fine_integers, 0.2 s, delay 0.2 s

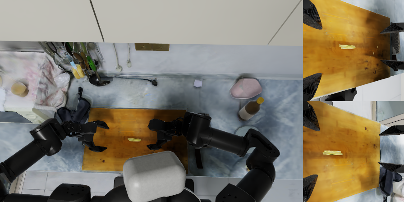R 336 39 119, 0 64 -77, 100 -1 0, 92. L 318 232 123, 0 -64 -76, -100 1 -1, 92. Camera 62 -10 1304, 37 2 -93, 3 -100 -1
33626,3859,11945,-18278,-18110,-6578,9240,31829,23185,12263,18085,-18252,6668,9240

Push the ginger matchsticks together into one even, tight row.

done
